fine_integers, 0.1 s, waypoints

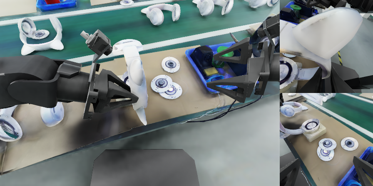R 427 -166 153, 37 78 -50, 90 -43 0, 99. L 350 45 156, 4 -90 -44, -93 -20 32, 15. Base. Camera 220 27 397, 50 0 -87, 0 -100 0
42739,-16593,15336,-19781,-12435,-11387,9938,34976,4521,15600,17756,-11643,7750,1464,0,0,0

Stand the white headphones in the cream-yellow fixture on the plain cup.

42739,-16597,15329,-19809,-12320,-11381,9913,34976,4521,15600,17712,-11658,7809,0,-7,-46,7
